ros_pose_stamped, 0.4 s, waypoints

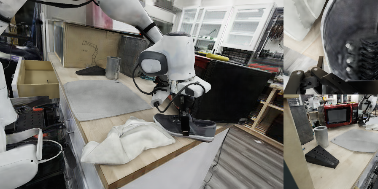R 583 -438 25, 33 -17 -93, 74 66 14, 88. Camera 134 -662 310, 61 70 -37, 78 -60 18
pose: {position: {x: 0.5826, y: -0.4385, z: 0.0254}, orientation: {x: 0.410, y: 0.892, z: -0.007, w: 0.187}}
gripper: {position: 0.0876}

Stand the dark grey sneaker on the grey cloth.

pose: {position: {x: 0.5805, y: -0.4402, z: 0.0279}, orientation: {x: 0.414, y: 0.892, z: -0.016, w: 0.182}}
